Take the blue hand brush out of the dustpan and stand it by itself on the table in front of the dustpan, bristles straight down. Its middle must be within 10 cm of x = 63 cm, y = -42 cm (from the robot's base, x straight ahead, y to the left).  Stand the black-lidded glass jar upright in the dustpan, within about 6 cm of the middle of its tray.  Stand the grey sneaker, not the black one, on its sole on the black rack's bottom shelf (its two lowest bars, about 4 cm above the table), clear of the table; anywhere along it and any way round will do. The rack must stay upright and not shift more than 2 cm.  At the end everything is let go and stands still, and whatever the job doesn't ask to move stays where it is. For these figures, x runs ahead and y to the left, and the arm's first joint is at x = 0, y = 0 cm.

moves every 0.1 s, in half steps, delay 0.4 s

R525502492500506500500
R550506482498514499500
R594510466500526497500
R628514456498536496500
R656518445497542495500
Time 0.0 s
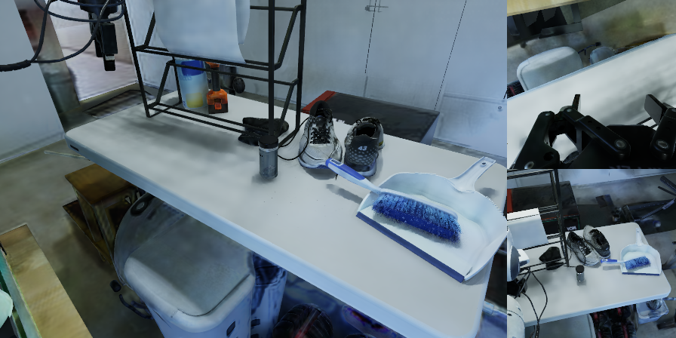C533 R412551440482598504449487585089e366465333

R667520442497546495500
R673520444497548495500
R673518447495550493500
R676518452492550494500
R678520456492550494500
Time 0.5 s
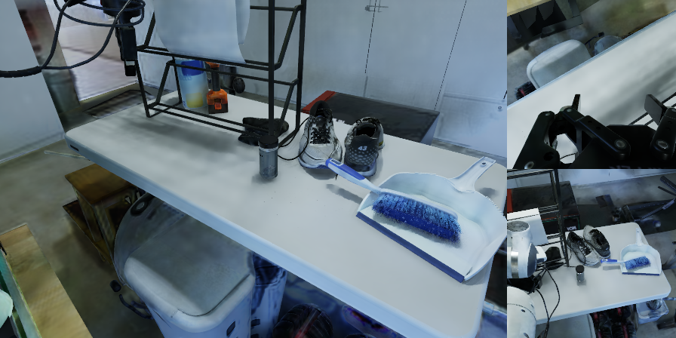C533 R430552433485599508464487592089e368465334

R680526463491550492500
R683530466489548491500
R685536470485548490494
R685540473483548489494
R688544478482550487492
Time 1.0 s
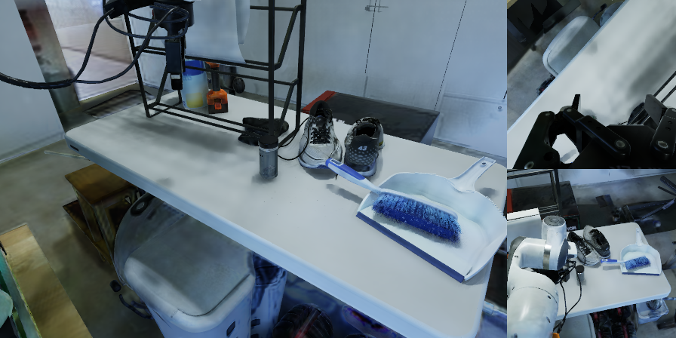C533 R461556421491599510493490599089e377465339

R690548482480550486500
R690552485478548486492
R692556489476548485495
R694558491474548484491
R692560492473548485500
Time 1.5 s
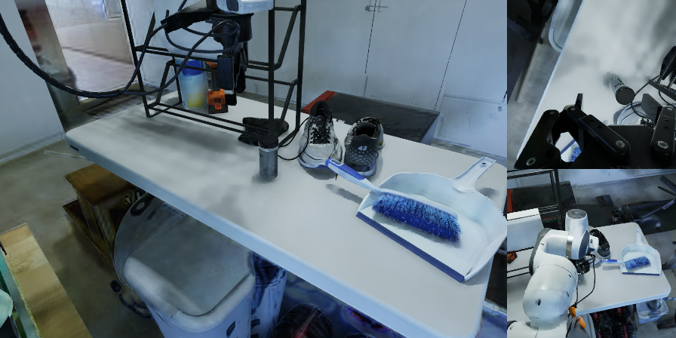C533 R492563414500600503522497598081e394470347

R680556492473546485493
R668552493473544488500
R647544496476538488495
R631536500478532489500
R607526501481526492500
